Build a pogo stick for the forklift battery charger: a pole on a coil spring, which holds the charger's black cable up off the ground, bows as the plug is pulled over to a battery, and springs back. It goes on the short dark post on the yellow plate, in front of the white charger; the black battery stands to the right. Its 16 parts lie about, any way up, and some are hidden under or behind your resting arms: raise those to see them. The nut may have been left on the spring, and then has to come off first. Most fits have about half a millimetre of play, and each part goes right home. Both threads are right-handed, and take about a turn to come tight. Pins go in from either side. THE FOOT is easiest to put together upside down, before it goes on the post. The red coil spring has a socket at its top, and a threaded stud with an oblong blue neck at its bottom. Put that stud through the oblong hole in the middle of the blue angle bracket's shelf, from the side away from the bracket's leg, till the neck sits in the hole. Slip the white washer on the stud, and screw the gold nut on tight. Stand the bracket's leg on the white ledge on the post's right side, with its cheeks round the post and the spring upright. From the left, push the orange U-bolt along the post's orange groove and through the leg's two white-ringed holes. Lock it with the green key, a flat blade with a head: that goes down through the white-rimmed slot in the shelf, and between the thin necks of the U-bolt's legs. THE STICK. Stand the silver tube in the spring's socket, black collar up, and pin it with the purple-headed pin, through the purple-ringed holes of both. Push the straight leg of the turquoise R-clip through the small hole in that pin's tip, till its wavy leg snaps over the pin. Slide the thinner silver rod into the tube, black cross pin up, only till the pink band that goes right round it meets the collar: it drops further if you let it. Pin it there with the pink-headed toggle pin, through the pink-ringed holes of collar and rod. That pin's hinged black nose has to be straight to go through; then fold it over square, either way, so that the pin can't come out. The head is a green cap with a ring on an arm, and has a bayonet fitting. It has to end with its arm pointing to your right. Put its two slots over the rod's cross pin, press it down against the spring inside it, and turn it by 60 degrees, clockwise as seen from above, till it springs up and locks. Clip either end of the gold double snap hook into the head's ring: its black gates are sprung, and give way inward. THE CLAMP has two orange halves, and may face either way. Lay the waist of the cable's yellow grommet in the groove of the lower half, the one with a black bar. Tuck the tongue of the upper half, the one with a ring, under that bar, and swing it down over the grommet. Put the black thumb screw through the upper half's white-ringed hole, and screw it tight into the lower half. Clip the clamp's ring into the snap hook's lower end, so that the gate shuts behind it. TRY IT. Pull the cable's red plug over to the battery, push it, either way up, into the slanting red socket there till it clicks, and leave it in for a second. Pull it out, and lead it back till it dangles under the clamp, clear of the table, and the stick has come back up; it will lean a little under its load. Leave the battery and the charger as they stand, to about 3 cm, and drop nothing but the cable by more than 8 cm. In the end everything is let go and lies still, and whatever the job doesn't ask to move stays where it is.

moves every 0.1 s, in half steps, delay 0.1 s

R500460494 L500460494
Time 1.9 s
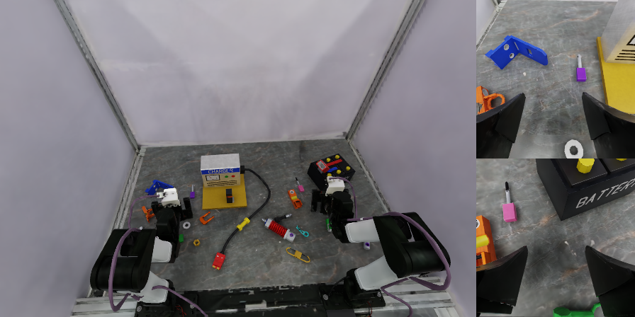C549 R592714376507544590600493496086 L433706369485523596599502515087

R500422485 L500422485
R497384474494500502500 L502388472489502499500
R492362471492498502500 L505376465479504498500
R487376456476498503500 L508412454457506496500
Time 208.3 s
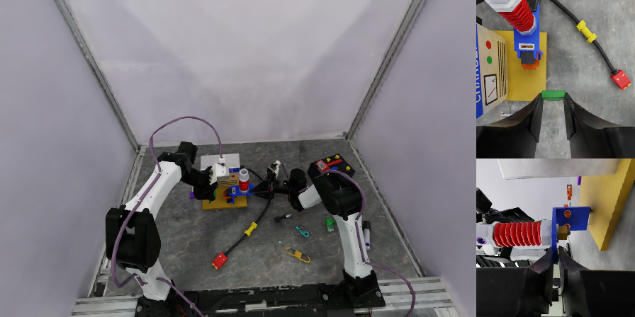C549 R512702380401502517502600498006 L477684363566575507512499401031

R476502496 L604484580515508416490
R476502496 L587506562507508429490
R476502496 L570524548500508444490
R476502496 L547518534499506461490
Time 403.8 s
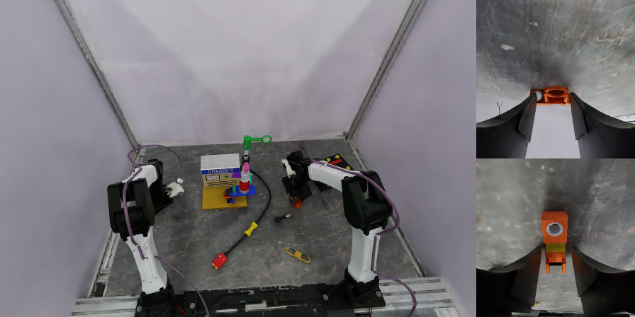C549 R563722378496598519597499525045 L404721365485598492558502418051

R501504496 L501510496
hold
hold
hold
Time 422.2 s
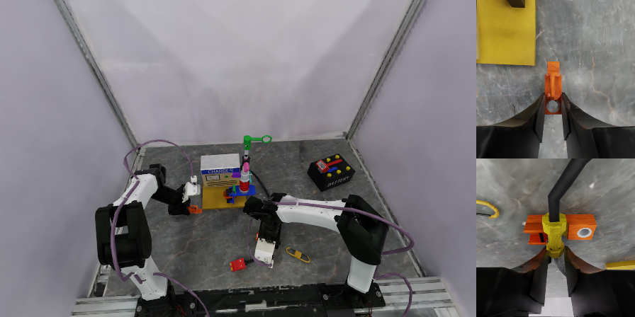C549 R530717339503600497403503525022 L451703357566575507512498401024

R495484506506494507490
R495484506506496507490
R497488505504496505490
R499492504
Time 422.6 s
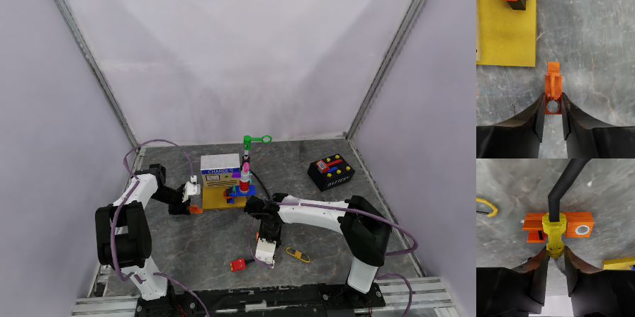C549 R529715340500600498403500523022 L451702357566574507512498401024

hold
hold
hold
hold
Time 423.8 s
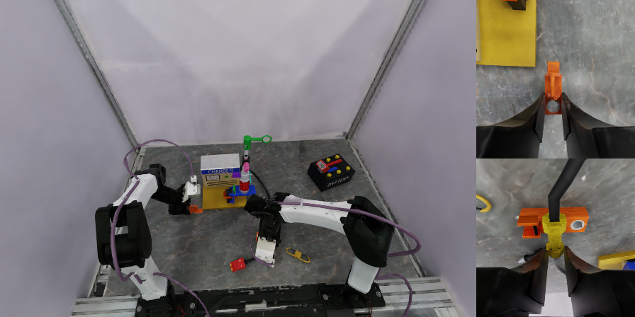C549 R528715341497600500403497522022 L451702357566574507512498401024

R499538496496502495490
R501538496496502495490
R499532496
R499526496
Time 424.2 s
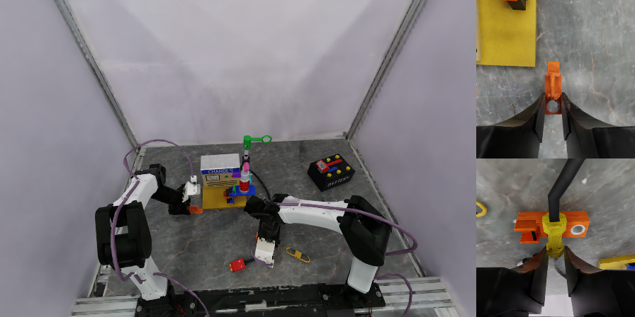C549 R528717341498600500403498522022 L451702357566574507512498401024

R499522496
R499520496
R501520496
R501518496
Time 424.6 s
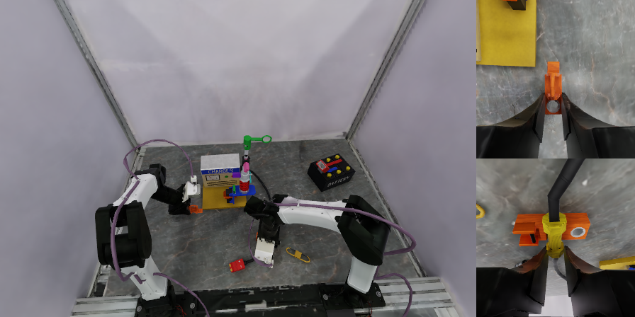C549 R528718341498600500403498522022 L451702357566574507512498401024

R501510496
R499504496
R499504498
R502504499
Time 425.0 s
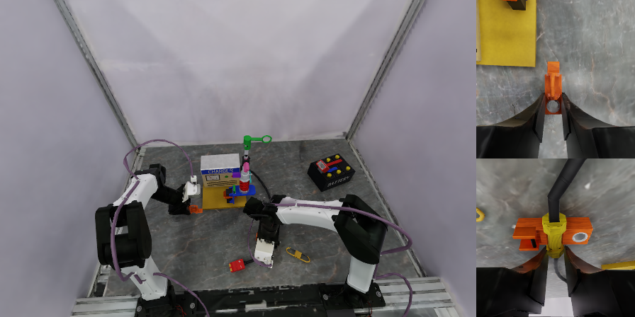C549 R528720341499600499403499523022 L451702357566574507512498401024

hold
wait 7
R499502498500500500516
R499504498500500500516
R500502500500500500515
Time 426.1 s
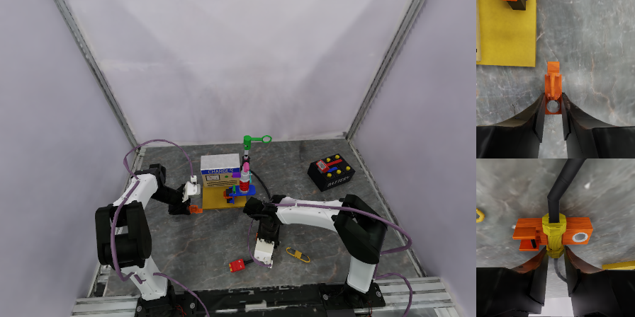C549 R528720341499600499403500524029 L451702357566574507512498401024

R502494499
R498486501
R500486500
R500486500
R502450506502506501500
R503414510502510501500
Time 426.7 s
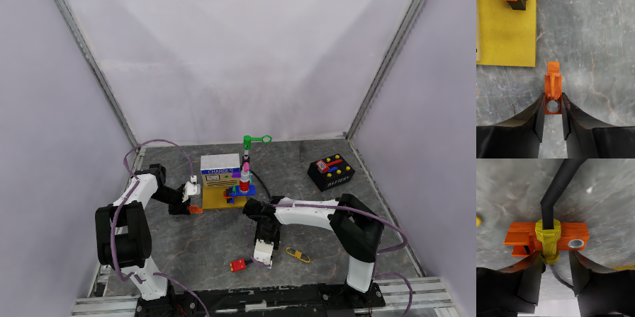C549 R528722341500600499403500524037 L451702357566574507512498401024

R510406520504528499500
R509410533508542498500
R523444537507556496500
R536470538505562490500
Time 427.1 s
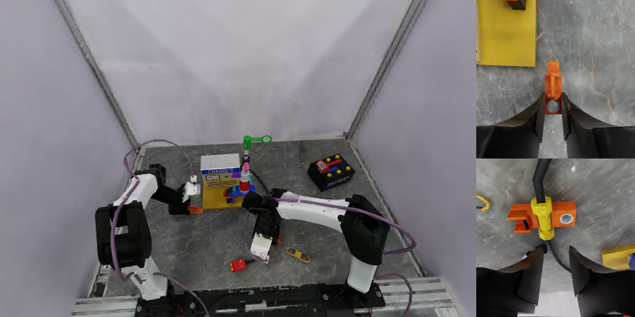C549 R527711343499600500406499534037 L451702357566574507512498401024

R538490537505566490500
R532502539507566490500
R528518538508566491500
R526524538508566491500
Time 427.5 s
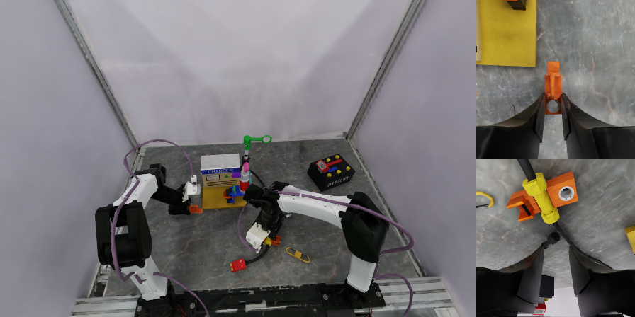C549 R532709346502600502418501557037 L451702358566574507512498401024

R522526539510568493500
R517524543513568494500
R513520544513568496500
R509518545516566497500
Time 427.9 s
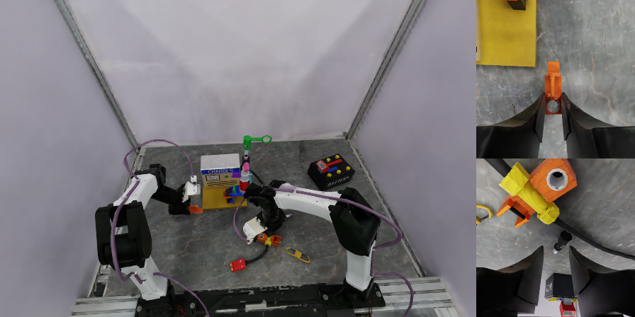C549 R538714349510600501442505581037 L451702358566574507512498401024

R503510539514550498500
R497504532511532501500
R493500525509516502500
R492498523507508502500
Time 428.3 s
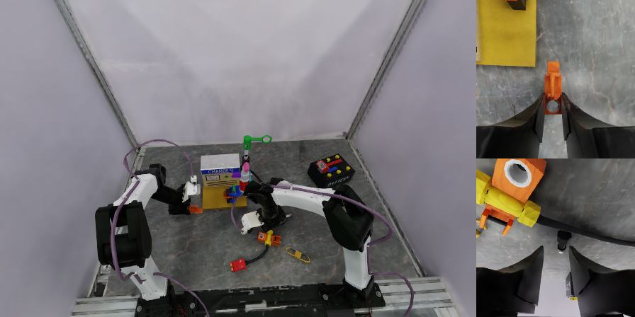C549 R539716351512599502461503592037 L451702358566574507512498401024

R492498523507506502500
R492498523507504502500
R493500521506504500500
R496502516
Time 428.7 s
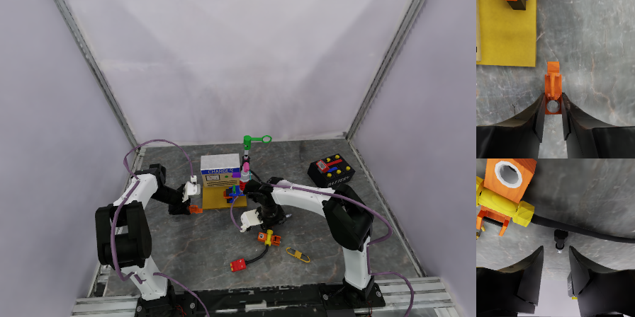C549 R539716353511599504464501593037 L451702358566574507512498401024

R498502507
hold
hold
hold
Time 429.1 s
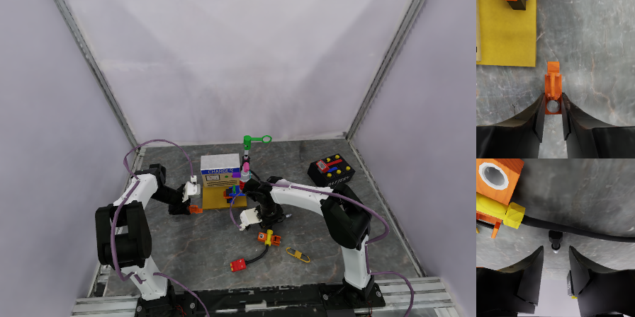C549 R538716354512599505465500594037 L451702358566574507512498401024

hold
R504508501497500503500
R506518500495500506500
R506520500495500506500
R507526496495498506500
R509530489493496504500
R510534485492494502500
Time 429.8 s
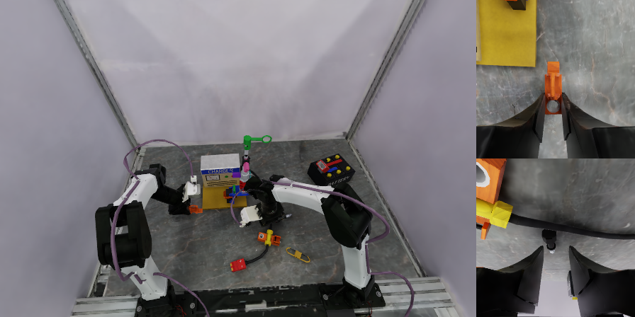C549 R539717357510599506467497594037 L451702358566574507512498401024

R508534485492494502500
R506534486492494502500
R506534486492494500500
R508530485492494500500
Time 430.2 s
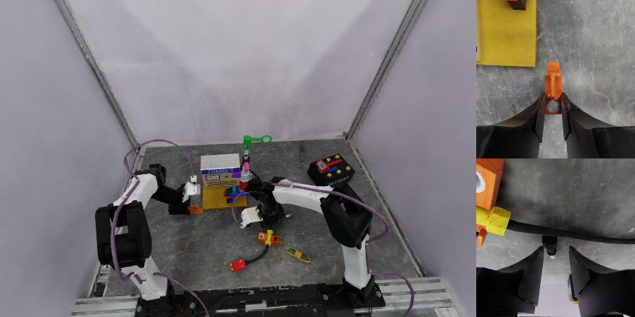C549 R539719357509599506467497594037 L451702358566574507512498401024

R508526483491494498500
R508522483492494500500
R508520483491496498500
R510520483491496498500
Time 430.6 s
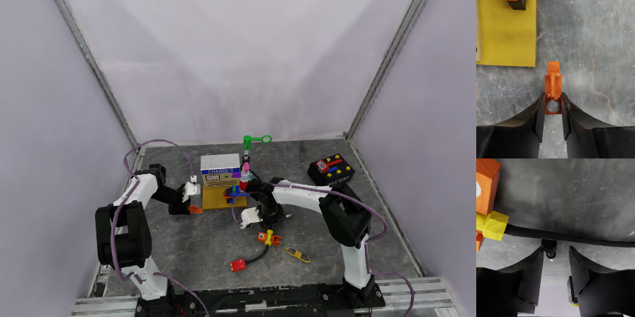C549 R539720357508599507467496594037 L451702358566574507512498401024

R510520483491496498500
R510516483493496498500
R505510490496496499500
R501504496
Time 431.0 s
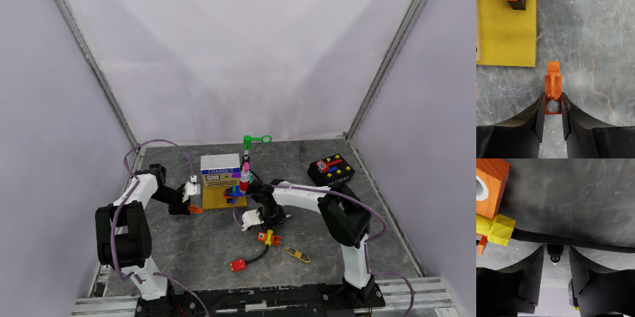C549 R540722355509600504466500594037 L451702358566574507512498401024

hold
hold
hold
hold
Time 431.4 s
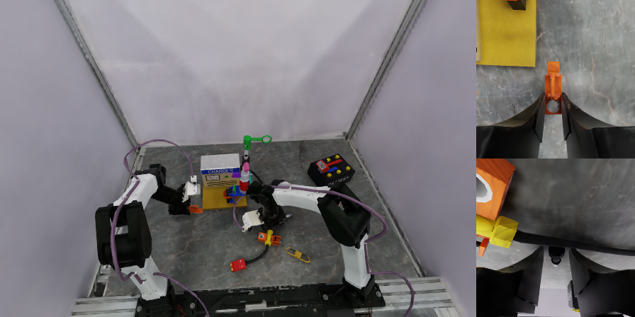C549 R540723355509600503465500594037 L451702358566574507512498401024

R500498500500500500463
R500498500500500500463
R500498500500500500476
R500498500500500500480
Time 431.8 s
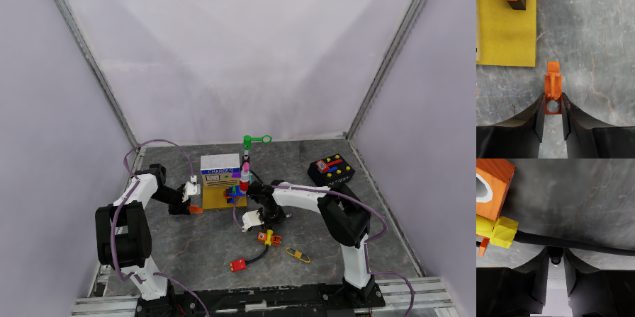C549 R540723355509600503465500594020 L451702358566575507512498401024

R500498500500500500480
R500498500500500500480
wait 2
R505464503500506508490
R508430506500510515490
R516424512501520533490 L538498487500504508490
R521422521503528547490 L578496473503508518490
R520432525506532558490 L612490461507510523490
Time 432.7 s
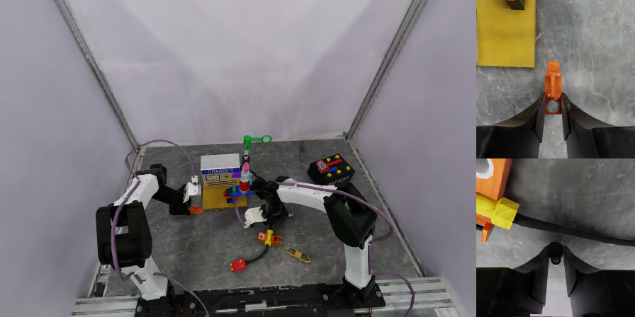C549 R543718355502600501470500595020 L454704356565576505511497401024

R517450524505534561490 L619474466514508527490
R509462523504532563490 L608468479516502527490
R500462527505532567490 L604474485517498529490
R496456530508534571490 L603482483512498528490
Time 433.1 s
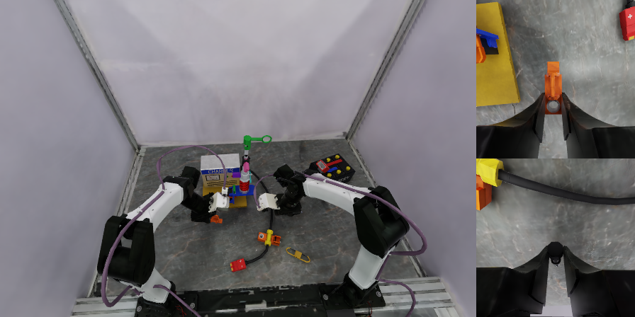C549 R550713358478598503489494599020 L474703347555583498498500400024

R495450533510534572490 L605482482515498529490
R495446535510534572490 L607476488516496527490
R494444537510534572490 L612470497520496525490
R495444539510534572490 L618468504519496524490
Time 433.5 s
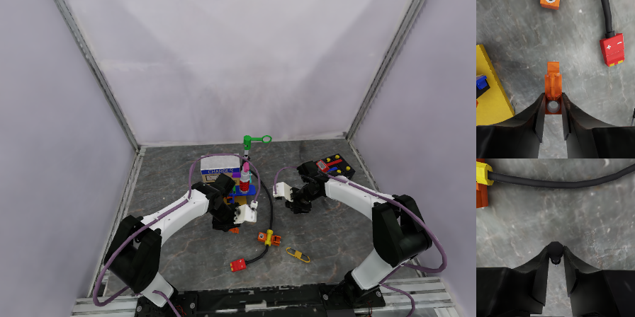C549 R555709361453587511511493599020 L492703339541591496489501401024

R495442539510534572490 L616472500519498524490
R497438538512532571490 L615472494517498524490
R497434540513532573490 L613472486515498525490
R489440534514520556490 L588498489512496521490
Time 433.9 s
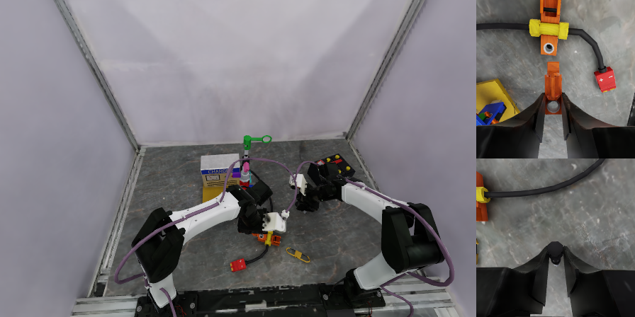C549 R560707364434571524532499595020 L512702335529596500482506402024

R481446526514510540490 L565522496511496518490
R473452522513500523490 L531532506508492512490
R477458515513498517490 L519524515508492506490
R480466510510498512490 L517500524510492497490
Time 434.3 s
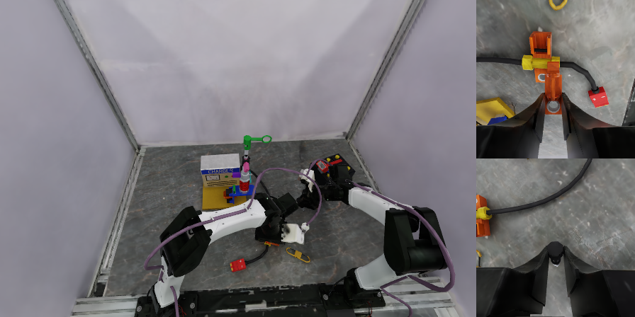C549 R560704367426560531540503592020 L522708330519598501478505402024

R482468509509498510490 L513492523510494497490
R485474506509498508490 L509492524510494497490
R491482505506498505490 L509492524510494497490
R494492502 L507492525510494497490
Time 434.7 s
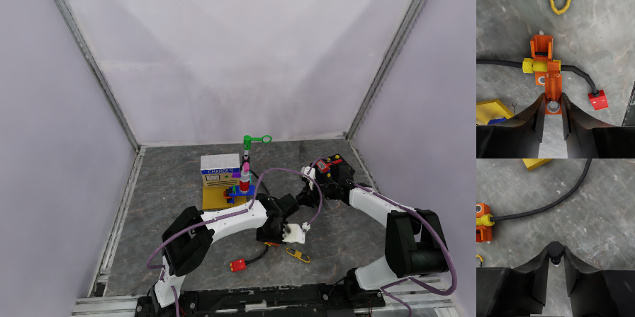C549 R559700368423555533540501592020 L523708330519598501480505402024

L507492525510496497490
L508490521508496498490
L509490516506498498490
L507490510
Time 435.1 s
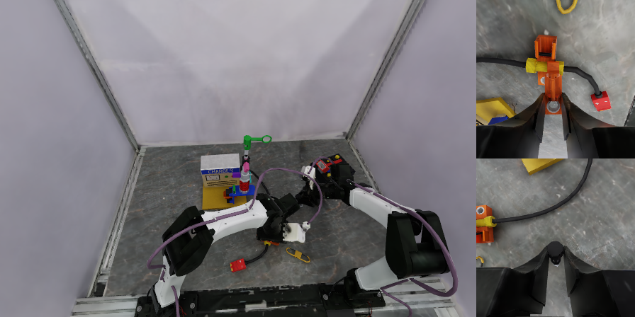C549 R558699369423554533540500592020 L523708332519598504481508402024

L506492505
L504492501
L504494499
L504494499
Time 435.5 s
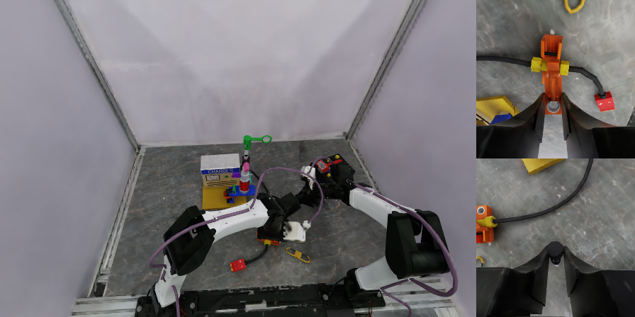C549 R558699368423554533539500592020 L524708334518598507482510402024

L501496498
L501496498
L501496498
L501496498
L501496498
L501496498
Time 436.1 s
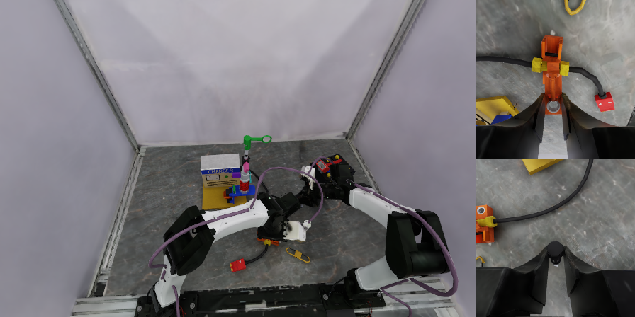C549 R558699368423554533539501592020 L524708334518598506482510402024

hold
L500496500
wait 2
L502496501
L503498503
L506498505
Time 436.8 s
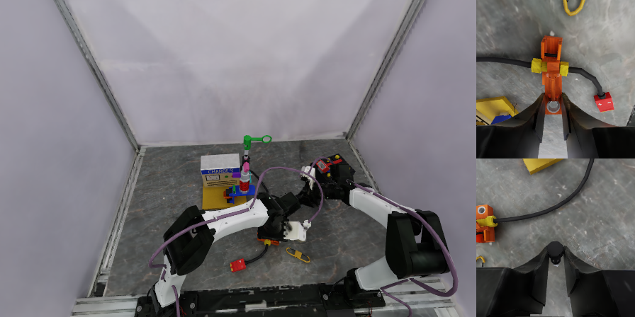C549 R558699368423554533539501592020 L524708333519598506482509402024

L504500505
L504504505499498504490
L504506505
L501512502498500507490
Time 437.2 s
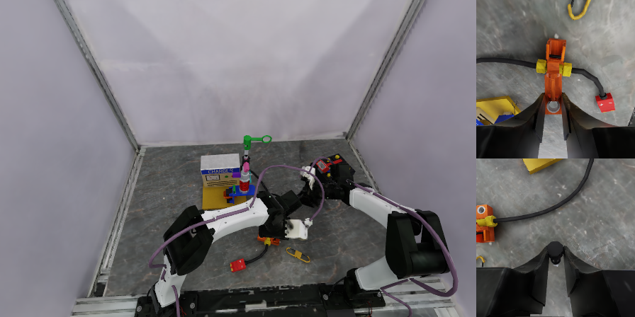C549 R558699368423554533540501592020 L526706335521597507482511402024

L493520498496500509490
L488526495496500509490
L488526495496500509490
L488526495496500509490
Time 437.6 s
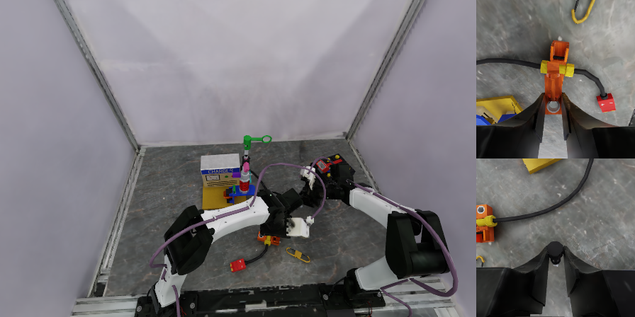C549 R558699368423555533540501592020 L527704335522597508482512402024

L488524495496500509490
L491518496498500507490
L493510496
L494504500
